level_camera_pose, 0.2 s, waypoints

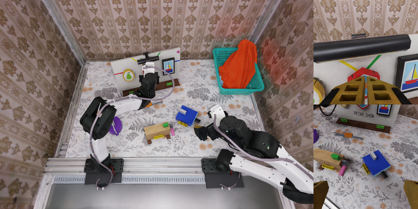R 195 691 305, -43 59 68, 85 1 53, 93. L -61 730 638, -5 15 99, 100 0 5, 0. Camera 949, -2 87 49, 100 3 0
R549673326457559568585501553093 L485682409495515599600500505000

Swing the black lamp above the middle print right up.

R549673326457559569585501553093 L485682410495514599600500505000
